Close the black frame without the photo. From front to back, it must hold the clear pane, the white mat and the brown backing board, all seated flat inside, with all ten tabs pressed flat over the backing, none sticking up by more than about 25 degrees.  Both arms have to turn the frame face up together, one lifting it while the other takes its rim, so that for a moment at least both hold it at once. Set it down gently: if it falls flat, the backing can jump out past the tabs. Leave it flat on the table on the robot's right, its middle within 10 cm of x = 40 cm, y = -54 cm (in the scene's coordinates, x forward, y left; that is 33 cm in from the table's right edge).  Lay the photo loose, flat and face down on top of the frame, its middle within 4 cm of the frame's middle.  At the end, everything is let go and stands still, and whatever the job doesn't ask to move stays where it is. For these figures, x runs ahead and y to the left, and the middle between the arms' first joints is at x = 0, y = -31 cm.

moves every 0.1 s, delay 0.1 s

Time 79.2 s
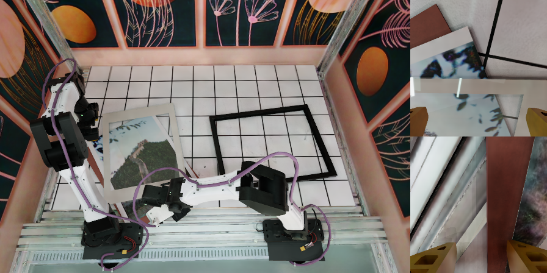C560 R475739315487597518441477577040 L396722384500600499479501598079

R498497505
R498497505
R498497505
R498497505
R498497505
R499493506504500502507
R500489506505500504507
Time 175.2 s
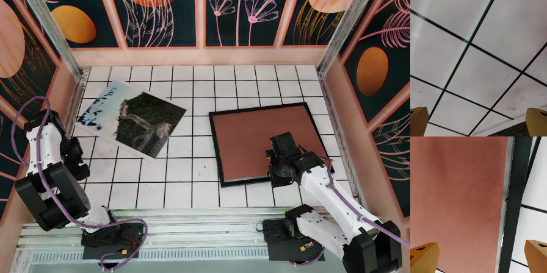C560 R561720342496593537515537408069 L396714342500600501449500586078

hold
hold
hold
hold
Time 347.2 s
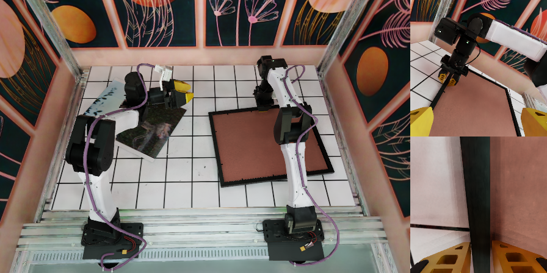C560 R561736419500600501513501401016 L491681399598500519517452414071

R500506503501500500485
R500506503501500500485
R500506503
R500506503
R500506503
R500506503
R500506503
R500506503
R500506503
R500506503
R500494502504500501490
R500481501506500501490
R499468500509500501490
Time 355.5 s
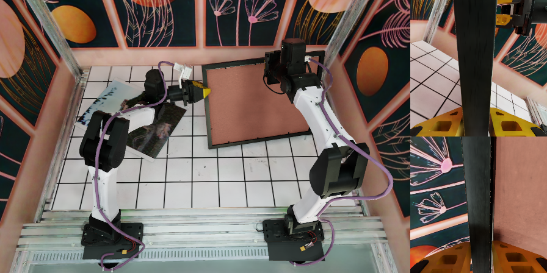C560 R554666420485549586509587451016 L506682402598501518516452414015

R494476496517499503490 L495475506518498503490
R492472494521498504490 L492472506522497504490
R490472494523497505490 L490472505524497504490
R488473494524495505490 L488472505524496504490
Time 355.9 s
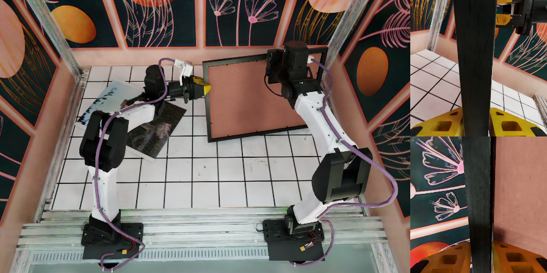C560 R555661419485536592506593464016 L507678404598501518518466408015

R487476494525495506490 L487475504525496505490
R486478493526494506490 L487476504526496505490
R487481491526494506490 L487479502527496505490
R487485490527494506490 L487481501528496505490
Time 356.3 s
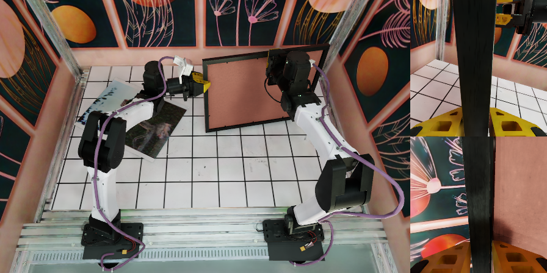C560 R555658418483517597503599483016 L506676406598502520520484403015

R489489487527494506490 L488484499528497505490
R490491485527494506490 L489485496528497505490
R492496479526494506490 L491488490528498505490
R493499475526494506490 L492491486528498505490
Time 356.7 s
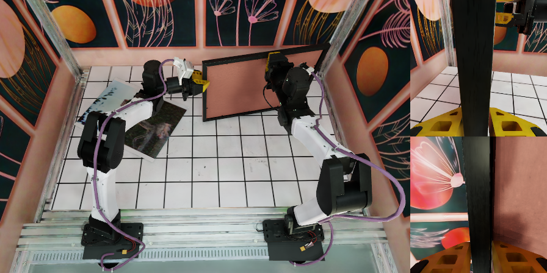C560 R554657416482495598499600505016 L505676407597502523523506403016

R493501479520494504490 L493494486522498504490
R493502485514495503490 L493495489516499502490
R492504492509495502490 L493497492511499501490
R491506494507495501490 L493499493509499500490
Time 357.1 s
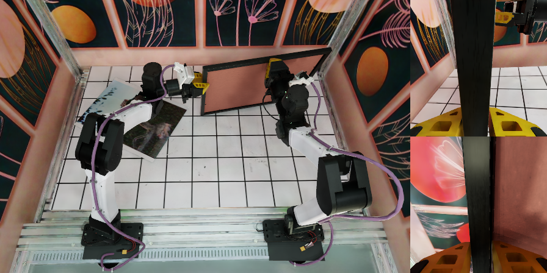C560 R555658412482482597496598517016 L505676405597502524523518404015

R491507495506495501490 L493500493508499500490
R492507495505495501490 L494500493507499500490
R492507495504495501530 L494500494507500500490
R492506496504495501530 L494499494506500500490
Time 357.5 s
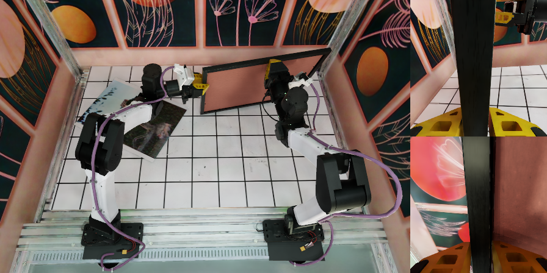C560 R554658411481480596496598520021 L505677405597502524523520405015

R493508496503496501524 L494499494506500500490
R497519500 L493499494505500500490
R497520500 L493499494505500500490
R497519501497499499500 L493499495505500500490
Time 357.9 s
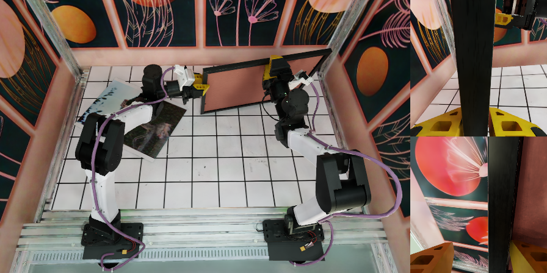C560 R553655410478474594494596526045 L505677404597501525524521405015

R501521488495499499500 L494498497504500500490
R506523475493500499500 L495498498
R509523467492500498500 L496498498
R512506463487500496500 L497497499
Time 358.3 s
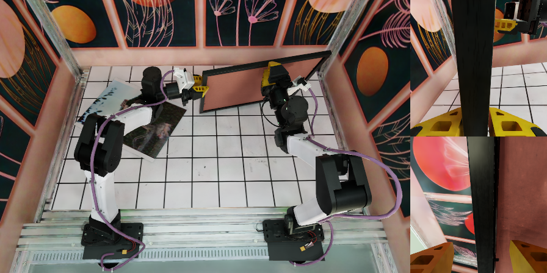C560 R552660403475475594493597524045 L505677403597501524523525406015

R513493463481500494500 L497497500
R514494464473500492500 L497496501
R514503468467500490500 L497496501
R515513474462501489500 L501502487505500501490
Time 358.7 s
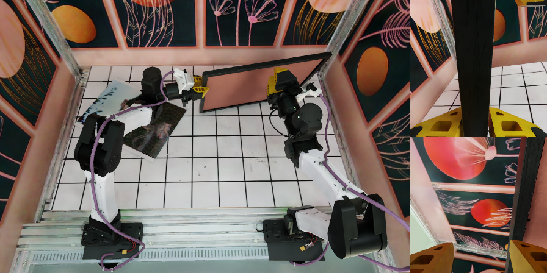C560 R553646389469481593495598519045 L505677402597501524523526406015

R515524475460501487500 L504507474512500503490
R513534480463501488500 L506508472513500503490
R514533475464501488500 L510512471516499504490
R515527469465501488500 L514516469518499504490
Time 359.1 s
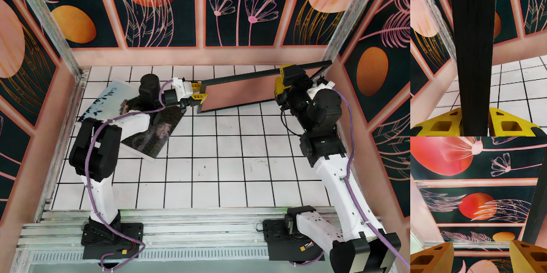C560 R554643383466505594502600495045 L504679395597501524522537410015

R515520470470501490500 L513515473515499503490
R516514465471501489500 L514518473516499504490
R516518462469500489500 L515520471517499504490
R515520467471501489500 L513518475515499504490
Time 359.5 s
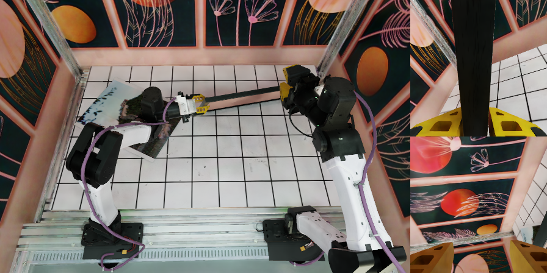C560 R556638375464524590509597478045 L506685385597500523519554418015

R513527476476502491500 L514522475516499504490
R511536483480502493500 L513526474517499504490
R511535488483503494500 L512523478515498504490
R511526490487503495500 L512526478516498504490
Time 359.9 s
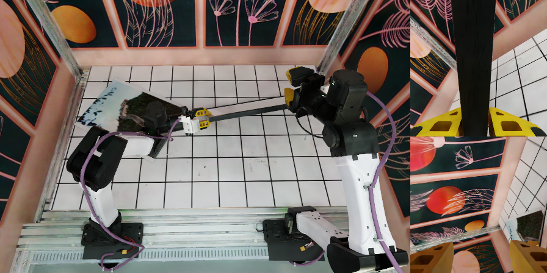C560 R556640371464536586513593466045 L509692375597500523516570430015

R512522492490503495500 L512529477517498505490
R511519492491504495500 L511526481514498504490
R509516493492503496500 L512529482517499505490
R507513493493502497500 L513533483518499506490
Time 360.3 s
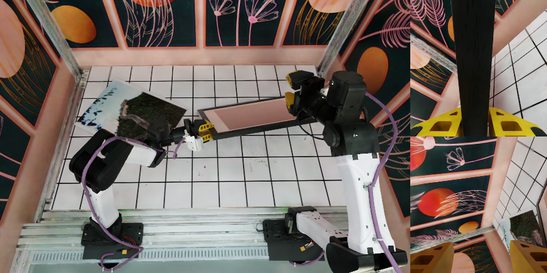C560 R557642370465540585515592462045 L511697369597501523513580441015

R506509495495502498500 L514538481522499508490
R504506497497502499500 L514539480523499509490
R502504498 L512536483523500511490
R501501499 L511534485523500512490
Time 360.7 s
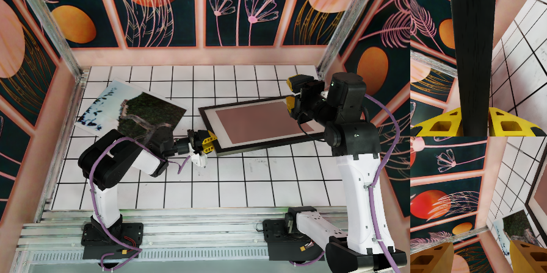C560 R559645369467544583516590458045 L514706362597505523505592461015

L509533489521500512490
L507531493519500511490
L505529496516500509490
L504526498513500508490
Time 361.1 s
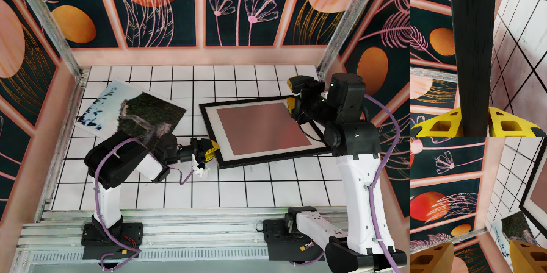C560 R559645369468545583516589458045 L515713358597510522494598479015

L503523499511499506490
L503521499509499505490
L502520500507498505490
L502519500507498504490
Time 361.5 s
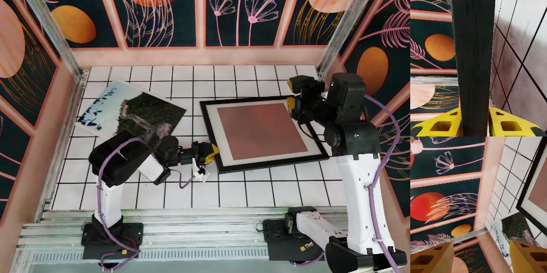C560 R559645369468545583516589458045 L515716357597513522489599490015

L502519500506498504490
L502516501504498503490
L502513501502498502490
L502511502
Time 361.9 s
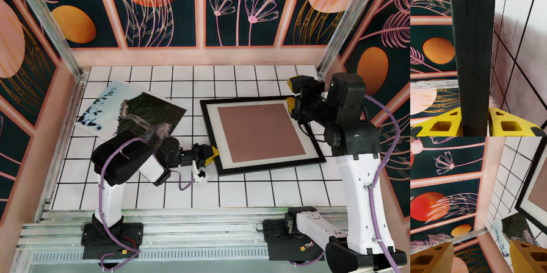C560 R559645369468545583515589458045 L515719357596515522486599496015

L503510502
L503510502
L503510502
L502509502
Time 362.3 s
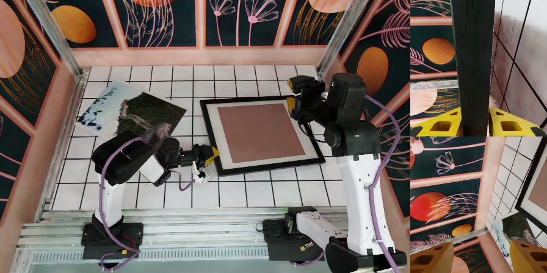C560 R559645369468545584515589458045 L515719357596515522486599497015

L502507502
L501505502
L501504502
L500504503
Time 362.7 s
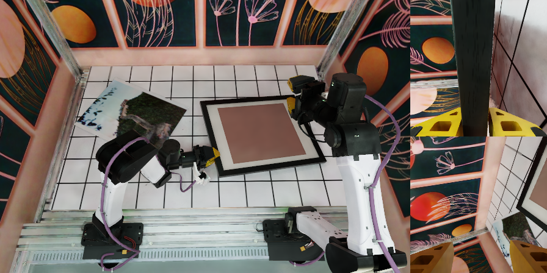C560 R559645369468545584515589458045 L516720356596514523486599497015

L500503503
L500503503
L500502502
L500502502
L500502502499499501514
L500502502499499501512
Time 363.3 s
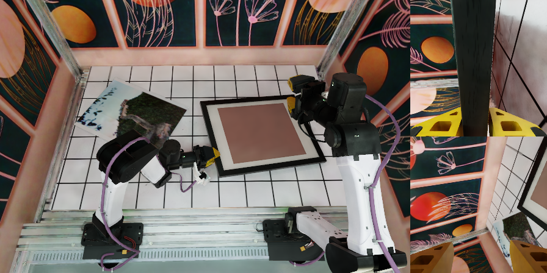C560 R559644369468544584515590459045 L515721357596515524486599497016

L500501501499500500510
L501498497
L502495495501504498500
L503494495501504498500
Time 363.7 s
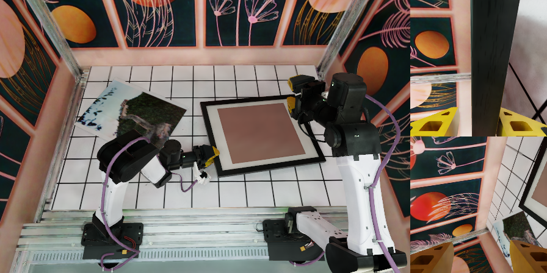C560 R559644369468544584515590459045 L515723358595517527484598494026

L505494496497503504500
L507495497494502510500
L507500498492501515508
L507501498494501516508
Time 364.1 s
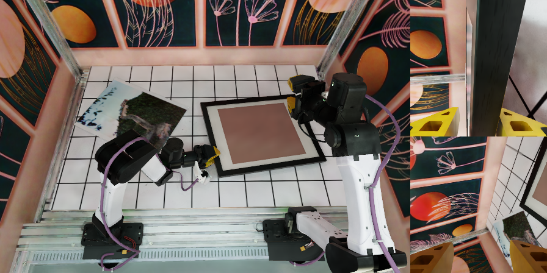C560 R559644369468544584515590459045 L516723359594525524477597489030

L505510498494501518510
L501520497492500521506
L499520496493500521507
L500514495494500520505
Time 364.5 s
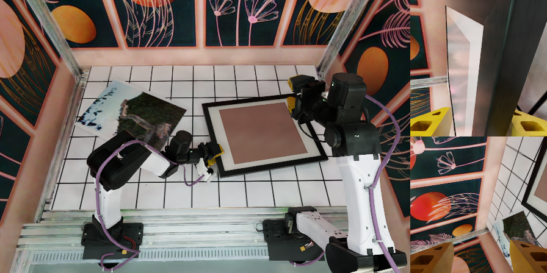C560 R559644369468544584515590459045 L518729360587544522460590480041

L500507495495500518507
L499504495495500517505
L496505494495500517506
L493505492495500517500
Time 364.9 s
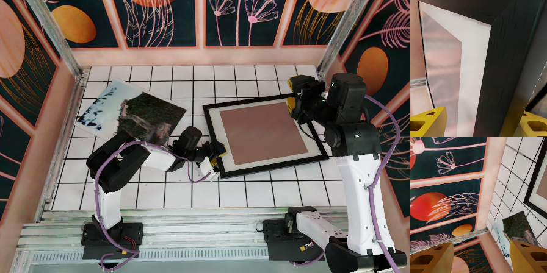C560 R559644369468544584515590458045 L520731361580557521448582476049

L490505491495500516505
L486504490495500516500
L483504489494500515500
L481504487494501515500
